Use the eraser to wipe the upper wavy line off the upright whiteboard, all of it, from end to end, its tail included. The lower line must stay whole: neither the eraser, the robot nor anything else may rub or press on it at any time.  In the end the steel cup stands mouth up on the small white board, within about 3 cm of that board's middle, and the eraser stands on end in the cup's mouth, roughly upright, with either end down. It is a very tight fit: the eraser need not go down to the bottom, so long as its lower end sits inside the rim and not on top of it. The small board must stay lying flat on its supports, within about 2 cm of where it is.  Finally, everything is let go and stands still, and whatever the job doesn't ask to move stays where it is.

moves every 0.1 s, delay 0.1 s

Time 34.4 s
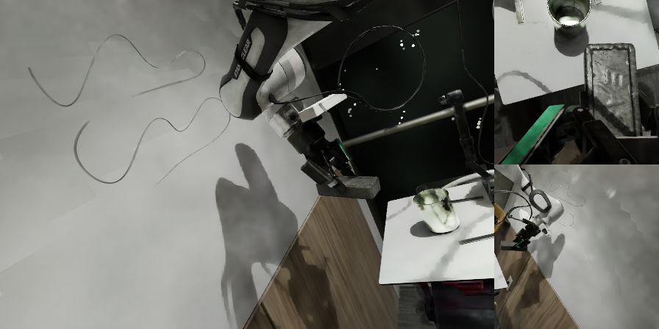C510 R530560393522594473429497430050e571470309

R469445472516499517490
R466447474516499518490
R466448477517500519490
R466447480518500519490
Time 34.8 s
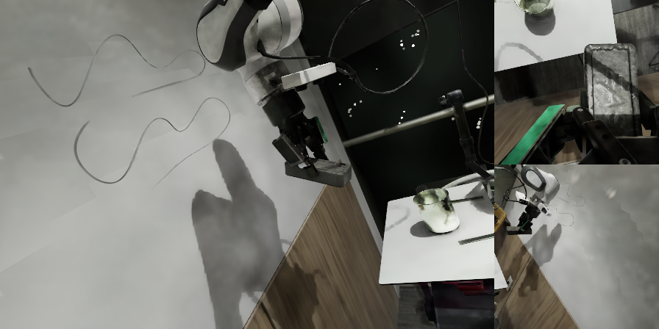C510 R517542383505599487433494426050e585466297

R466447482519500519490e540517462
R466447482519500519490e536521464
R465446482519500519490
R465445482519500519490
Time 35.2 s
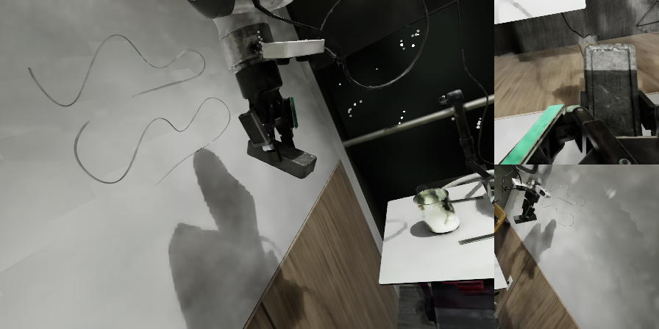C510 R503526376485599503437492423050e596468288

R463444483519501519490
R462444484518501518490
R461443484518501518490
R460443484517501517490
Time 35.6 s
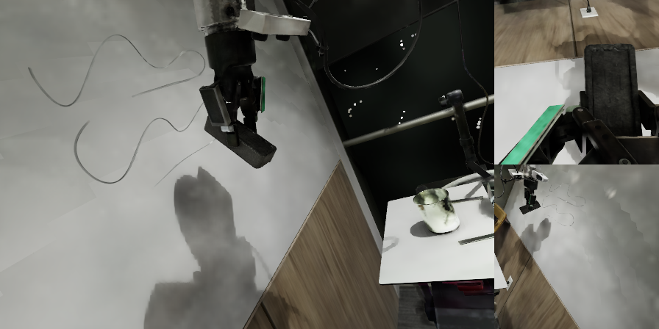C510 R488508367464591519441493420050e603474281

R459443484516501516490e500519490
R457443484515501516490e495516494
R456443484513501515490
R454444484512501515490
